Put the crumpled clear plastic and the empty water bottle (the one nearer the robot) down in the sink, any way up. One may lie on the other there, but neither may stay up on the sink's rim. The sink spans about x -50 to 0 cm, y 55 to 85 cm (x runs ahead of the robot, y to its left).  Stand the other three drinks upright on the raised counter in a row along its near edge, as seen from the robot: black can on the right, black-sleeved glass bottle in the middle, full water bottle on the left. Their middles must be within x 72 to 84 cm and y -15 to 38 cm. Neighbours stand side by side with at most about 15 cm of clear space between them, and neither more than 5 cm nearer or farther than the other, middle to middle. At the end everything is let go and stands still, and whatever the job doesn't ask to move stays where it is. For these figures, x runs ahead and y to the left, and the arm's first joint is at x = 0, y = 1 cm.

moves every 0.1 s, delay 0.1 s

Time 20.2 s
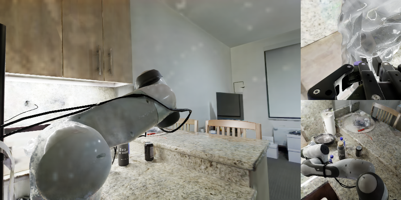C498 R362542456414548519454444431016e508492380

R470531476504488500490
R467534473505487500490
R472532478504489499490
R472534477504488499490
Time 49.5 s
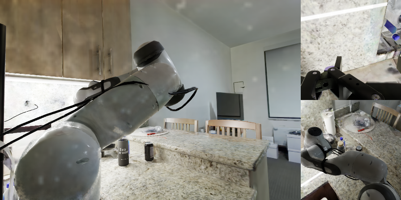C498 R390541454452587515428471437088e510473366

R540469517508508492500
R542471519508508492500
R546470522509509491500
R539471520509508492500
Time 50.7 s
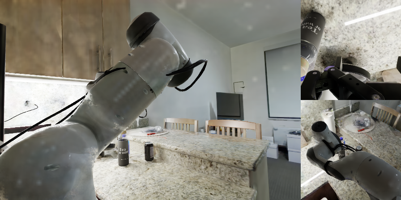C498 R426534465480592535410497457088e510460348

R535478530513508501500
R537480531513509501500
R540481533514510502500
R534480529512508502500
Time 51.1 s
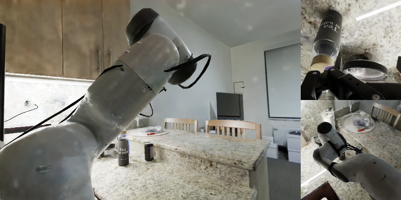C498 R437533471485590542406500466088e511459345

R530480528511508502500
R526479526511507502500
R523478526511506502500
R521477525510505502500
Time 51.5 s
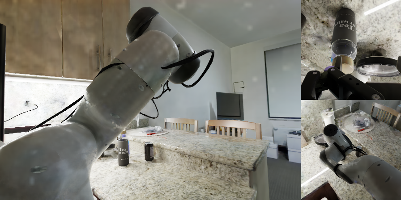C498 R444534475488588546404500473088e512459344

R519476524510504502500
R517475523509504502500
R515475522509503502500
R514475521509503501500
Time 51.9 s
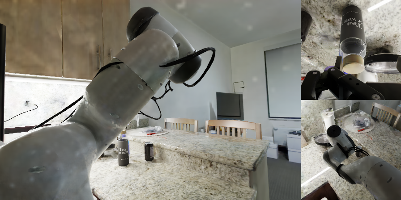C498 R449535477489587549402500478088e512459343

R513476521509502501500
R513476520509502501500
R511476519509502501500
R509476518508501501500
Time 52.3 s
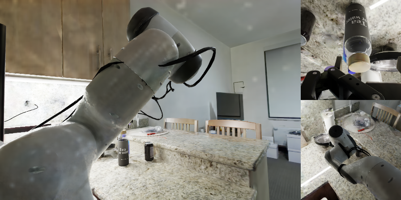C498 R452535479489586550402499481088e512459343

R507476516508501501500
R506476516508500500500
R505476516508500500500
R505476515508500500500
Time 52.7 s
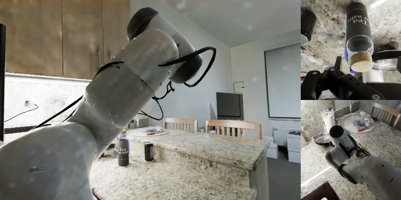C498 R453535479490586550402499482088e512459343

R505480512506500500500
R503486507504500500500
R501492503
R499497500
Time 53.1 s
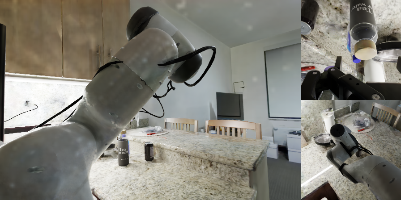C498 R454529483490582556402500482088e512459343

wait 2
R499501498
R500501498
R500501498
R500502498
R500502498
R499502499
hold
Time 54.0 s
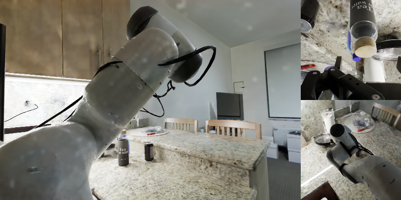C498 R454528483490582556402500482088e512459343

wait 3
R497511509
R495522517
R493530524
R493525524
R493520525
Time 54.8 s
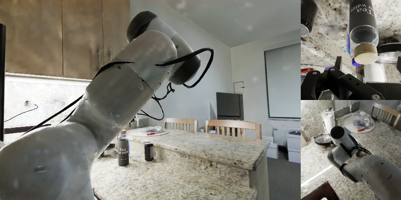C498 R454535485490582556402500482088e512460346

R495516523
R496514521
R497514519
R496513517
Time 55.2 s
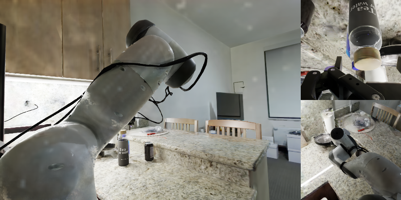C498 R452540490490582556402501482088e510462351

R496512515
R496510513
R495510513
R495510513
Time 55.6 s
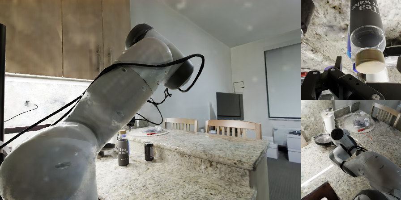C498 R453542492491582556402501482088e509463354

R494511513
R494510511
R495509510
R495507508
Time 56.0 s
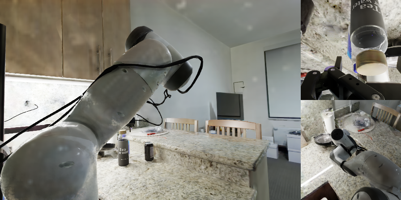C498 R452544493491582556402502482088e509463356

R495506508
R495505507
R495505507
R496505506
